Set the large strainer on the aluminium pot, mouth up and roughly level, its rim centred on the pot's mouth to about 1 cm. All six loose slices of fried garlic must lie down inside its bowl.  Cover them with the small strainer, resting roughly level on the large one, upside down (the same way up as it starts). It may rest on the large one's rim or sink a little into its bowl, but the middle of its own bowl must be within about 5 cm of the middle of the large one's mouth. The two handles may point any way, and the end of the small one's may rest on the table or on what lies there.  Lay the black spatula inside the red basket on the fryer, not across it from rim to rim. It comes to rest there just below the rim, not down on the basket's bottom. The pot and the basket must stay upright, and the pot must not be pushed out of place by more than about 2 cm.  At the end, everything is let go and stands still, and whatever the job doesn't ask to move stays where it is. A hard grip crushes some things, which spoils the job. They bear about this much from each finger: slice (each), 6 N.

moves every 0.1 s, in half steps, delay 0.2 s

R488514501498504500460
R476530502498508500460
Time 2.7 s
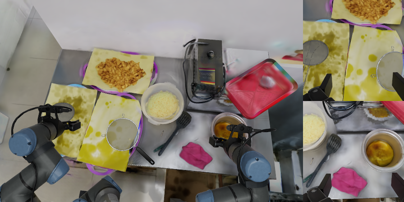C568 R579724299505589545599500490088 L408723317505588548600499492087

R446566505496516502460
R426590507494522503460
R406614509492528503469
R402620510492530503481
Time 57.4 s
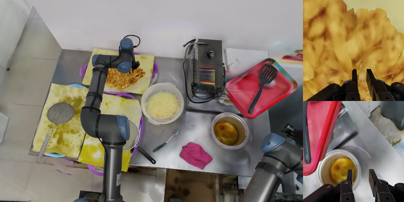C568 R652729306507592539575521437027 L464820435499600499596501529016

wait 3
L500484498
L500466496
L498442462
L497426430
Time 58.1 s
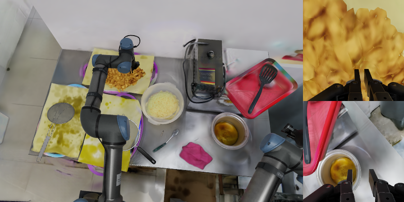C568 R652729306507592539575521437027 L464819434499600499596501529009

L494428384
L495436368
L495442354
L497442354
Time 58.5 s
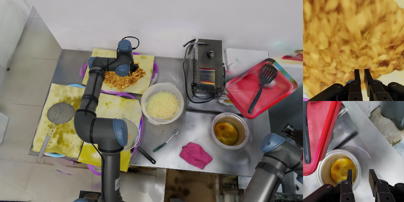C568 R652729306507592539575521437027 L463809420499600499596501529009

L497446352
L497444352
L495446354
L495444354
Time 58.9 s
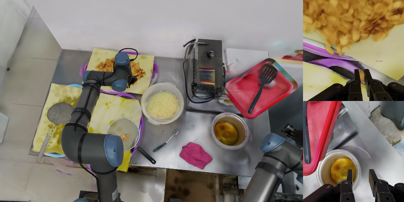C568 R652729306507592539575521437027 L462799390499600499596501529009

L495446354
L497448354
L497456352504500502500
L497464348508500503500
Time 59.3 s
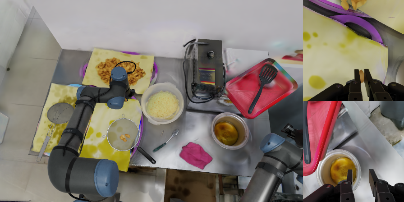C568 R652729306507592539575521437027 L461790363499600499596501529009

L495482348515502507500
L495496348519502508500
L494548378517500506500
L495590406513500505500
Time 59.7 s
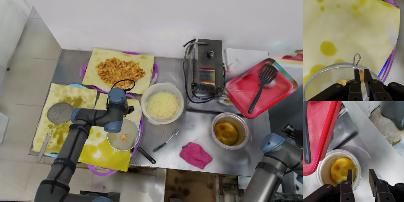C568 R652729306507592539575521437027 L460787336496600506596502528009

L495626454
L498628476
L498600496
L498572496
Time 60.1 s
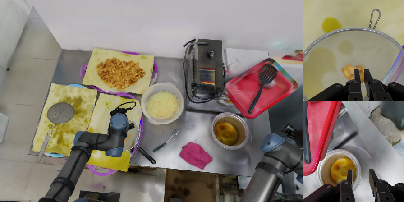C568 R652729306507592539575521437027 L459806324494599512596502528009

L498530498
L500514498
hold
hold
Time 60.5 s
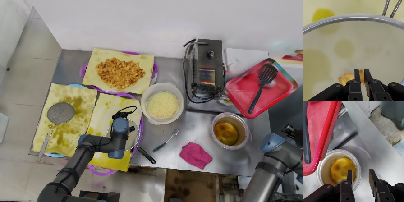C568 R652729306507592539575521437027 L459815324494599512596503528009

L500498500500500500507
L500498500500500500507
L500498500500500500507
hold
L500478500
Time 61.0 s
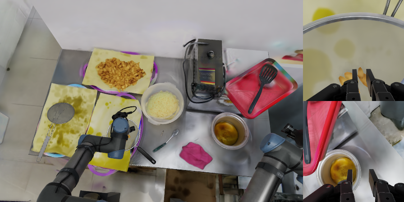C568 R652729306507592539575521437027 L459815324494599511596503528017

L500458500
L498406498
L496374496
L486364538498496498513
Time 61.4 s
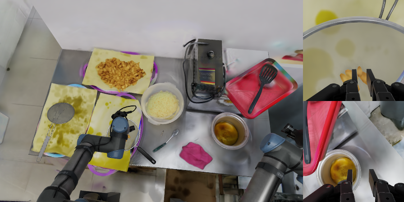C568 R652729306507592539575521437027 L459810323494599511596503528017

L478386577494494497513
L467442630491492495513
L462490646489492495500
L460530661489492495500
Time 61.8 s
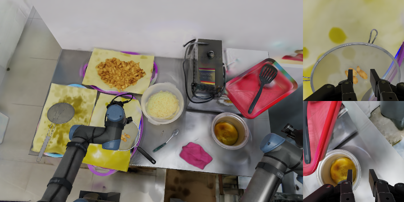C568 R652729306507592539575521437027 L456788332495599509595502530029

L462536661492494497500
L464542658496496498500
L464546658496496498500
L463550656
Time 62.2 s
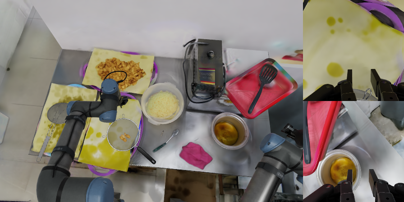C568 R652729306507592539575521437027 L448792364497600504594501535030

L462550659
L461552657498498498500
L462550659
L463552656496498498500
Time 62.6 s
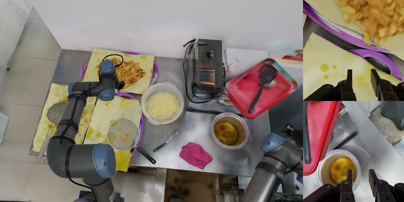C568 R652729306507592539575521437027 L442800393498600502593501536030

L463550656496498498500
L465550650
L466550644496498498500
L475538607
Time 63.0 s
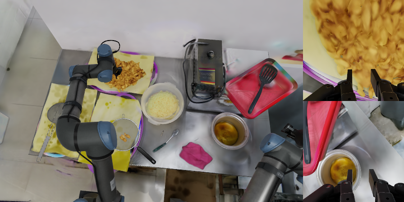C568 R652729306507592539575521437027 L435808421499600500593501537030

L480530578
L489518533
L495512515
L500506496
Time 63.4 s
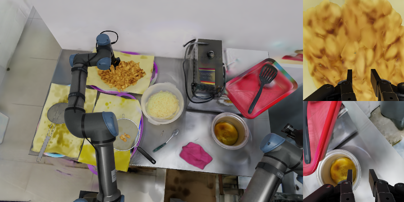C568 R652729306507592539575521437027 L432813436499600499593501538030

L500502498
hold
hold
hold
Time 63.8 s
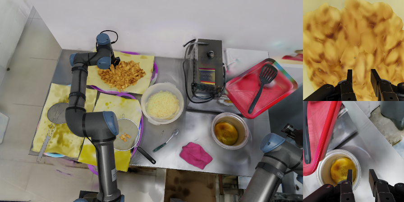C568 R652729306507592539575521437027 L432814437499600499593501538030

L498506500
L498514500
L500526500
L500534498500498500500
L500536498
L500532498
L500520500
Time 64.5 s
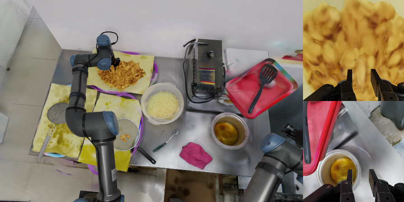C568 R652729306507592539575521437027 L431817437499600499592501538030

L500514498
L500508498
L500508498
L500506500
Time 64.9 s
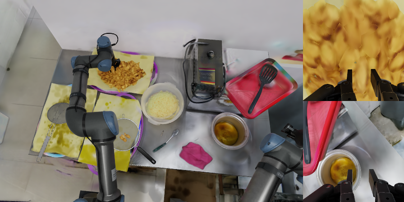C568 R652729306507592539575521437027 L431820437499600499592501538030

L500506500
L500504500
hold
hold
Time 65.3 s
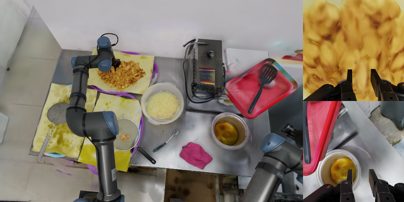C568 R652729306507592539575521437027 L431820437499600499592501538030

hold
L500500500500500500493
L500500500500500500493
L500500500500500500493
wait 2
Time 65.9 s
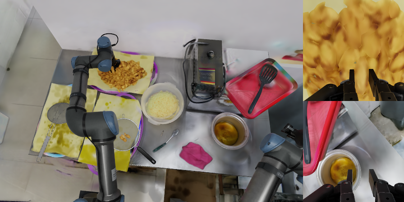C568 R652729306507592539575521437027 L431820437499600499592501538023

hold
L502482496
L501462494
L511438453
L520428416
L531430370
L534438360
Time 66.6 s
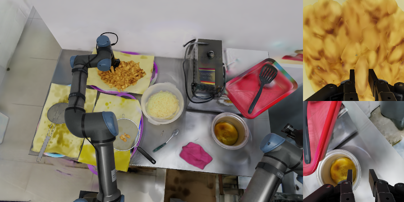C568 R652729306507592539575521437027 L432814432499600498592501539023

L537444348
L537444348
L537444346
L537446346
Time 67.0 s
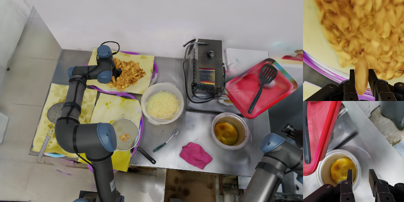C568 R652729306507592539575521437027 L439803403499600499592501539023

L537446346
L539446345
L539448345
L539450345
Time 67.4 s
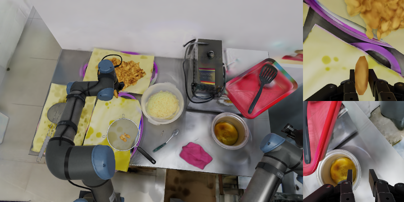C568 R652729306507592539575521437027 L444795379499600499592501539023

L539460345506500501500
L541468343510500503500
L542484341515500507500
L542494341517500508500
